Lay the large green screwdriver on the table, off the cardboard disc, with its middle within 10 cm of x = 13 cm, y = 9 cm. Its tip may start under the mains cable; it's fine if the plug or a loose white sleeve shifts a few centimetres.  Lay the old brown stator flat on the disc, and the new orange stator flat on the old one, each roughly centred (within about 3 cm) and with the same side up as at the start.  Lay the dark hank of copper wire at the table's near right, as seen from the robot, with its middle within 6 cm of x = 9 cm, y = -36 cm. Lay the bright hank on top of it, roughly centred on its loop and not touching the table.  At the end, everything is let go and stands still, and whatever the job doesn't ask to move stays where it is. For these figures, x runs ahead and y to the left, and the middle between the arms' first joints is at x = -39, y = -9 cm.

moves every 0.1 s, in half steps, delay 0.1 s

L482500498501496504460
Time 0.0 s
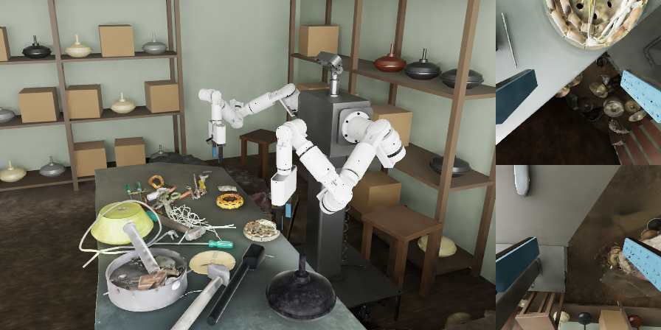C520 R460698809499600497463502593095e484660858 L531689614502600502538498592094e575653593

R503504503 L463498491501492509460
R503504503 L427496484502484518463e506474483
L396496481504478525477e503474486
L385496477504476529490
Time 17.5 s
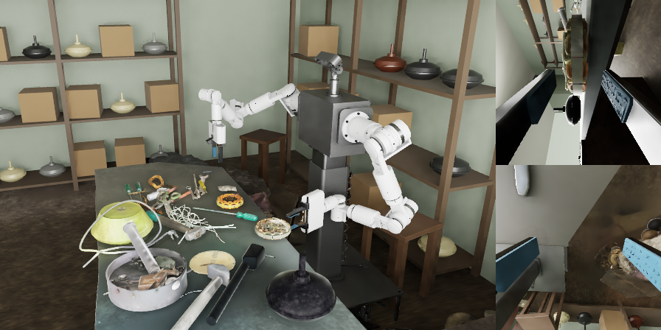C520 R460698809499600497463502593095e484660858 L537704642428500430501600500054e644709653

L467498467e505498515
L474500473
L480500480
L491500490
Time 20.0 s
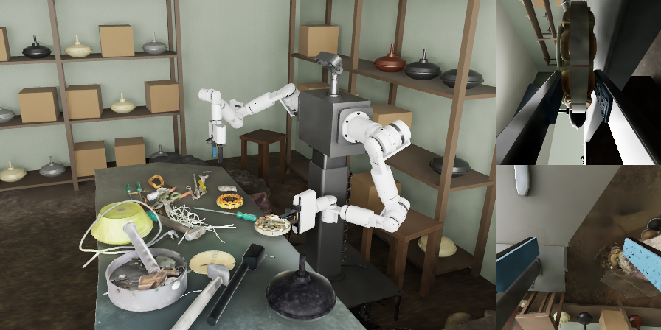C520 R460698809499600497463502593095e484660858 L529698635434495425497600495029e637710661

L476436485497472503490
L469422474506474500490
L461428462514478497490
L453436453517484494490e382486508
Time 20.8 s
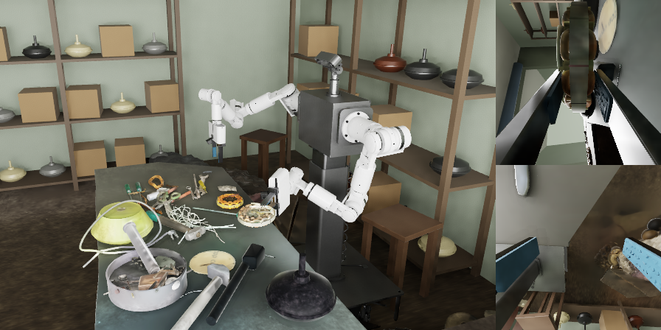C520 R460698809499600497463502593095e484660858 L509680616454514412508599511030e600705668

L433504433515506495490e428482406
L434504429514510492490
L436510430514512492490
L436512430515512495490e460474411
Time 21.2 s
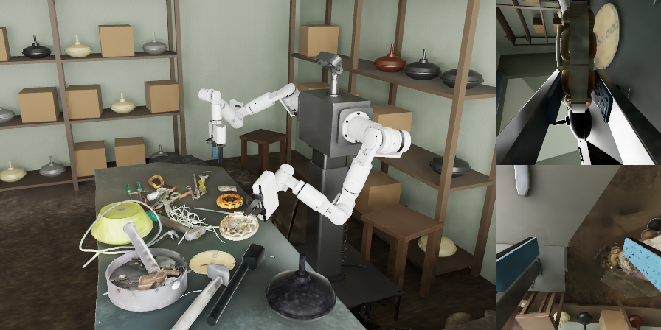C520 R460698809499600497463502593095e484660858 L495683602450527418516596522030e587701654

L439514433514512492490e463470403
L441512434512512491490
L445512440511512493490
L450510444510510495490
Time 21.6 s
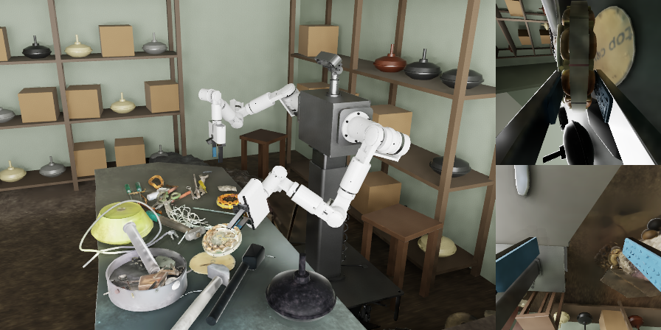C520 R460698809499600497463502593095e484660858 L482688588444539427525592530030e581696639

L463512455508508496490
L474514467505506498490e494482459
L485514484e501492473
L494512493
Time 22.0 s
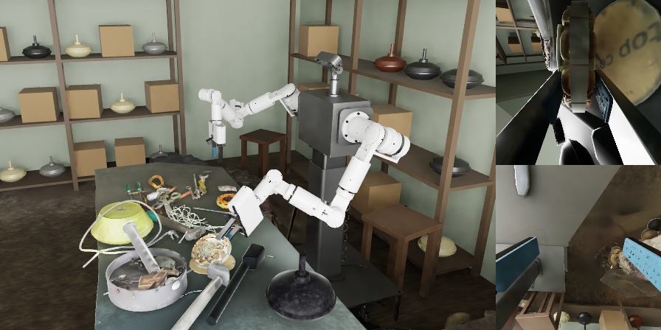C520 R460698809499600497463502593095e484660858 L476692581443544431528590534030e580693632

L499510497
L500506500
hold
hold
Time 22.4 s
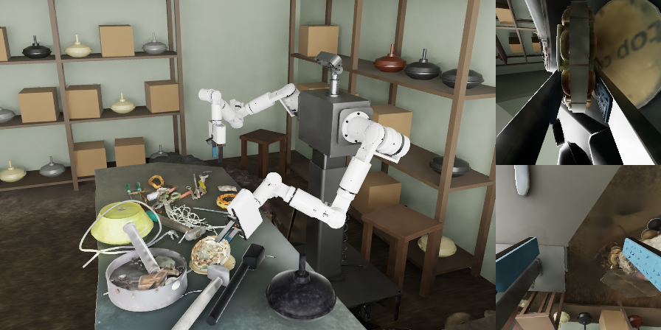C520 R460698809499600497463502593095e484660858 L476693581442543431528590534029e580693631

hold
hold
L499500497500500500540
L499500497500500500540
L500502500500500500540
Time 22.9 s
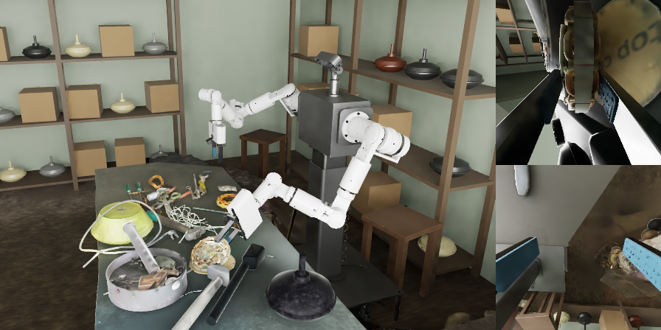C520 R460698809499600497463502593095e484660858 L476693581442543431528590533049e580693631

L500502500500500500540
L500502500500500500531
L500504500500500500518
L506504507
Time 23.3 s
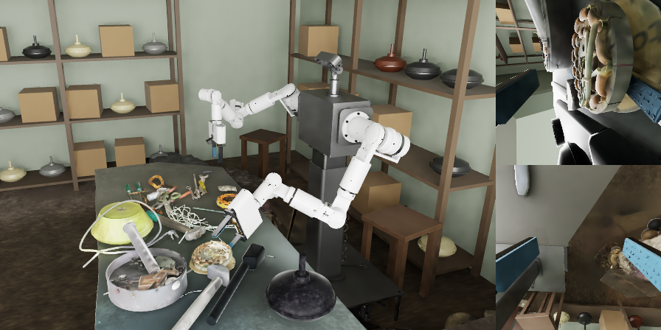C520 R460698809499600497463502593095e484660858 L476694581442543431528590533094e581693632

L512502515
L517502519
L520502522
L520500522
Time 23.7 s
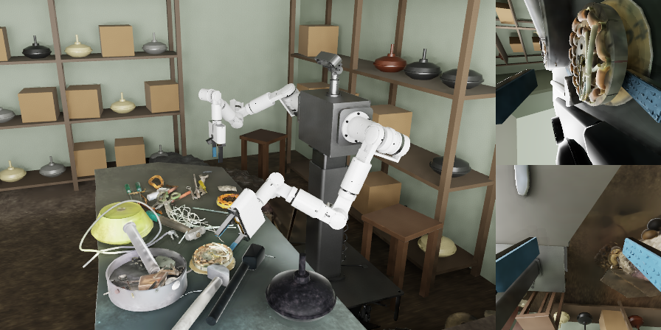C520 R460698809499600497463502593095e484660858 L479694584443543430528590533095e582695633

L519500524
L515502518
L512504513
L506502507
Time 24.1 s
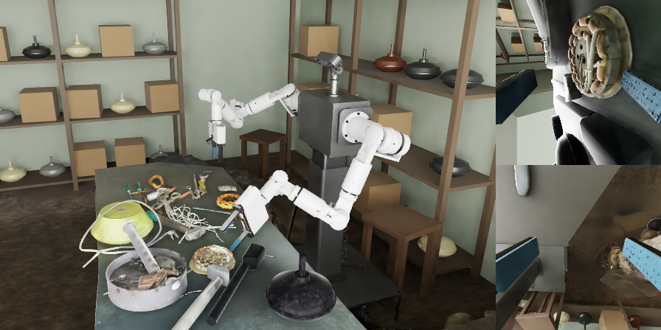C520 R460698809499600497463502593095e484660858 L482693588442542430526591533095e584696635

hold
hold
hold
L501490503504500495460
L504476506507498494460
